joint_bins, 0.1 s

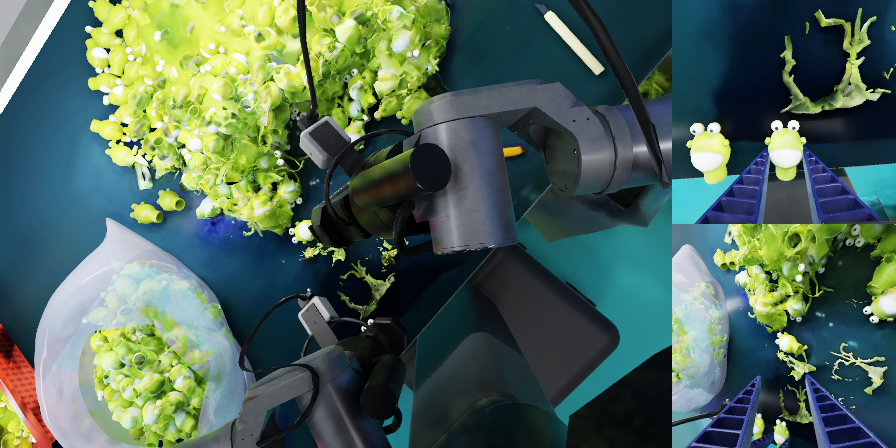R joints -5 -53 20 -137 -52 65 -29, 286 -120 129, 37 48 -79, -13 -82 -56, 46. L joints -61 21 -90 -116 51 86 -19, 118 -2 19, -3 0 -100, -6 -100 0, 33. Camera 211 -233 763, 10 18 -98, -76 -62 -19

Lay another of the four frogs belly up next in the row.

110 124 142 129 133 137 107 114 128 128 128 128 128 128 128 119
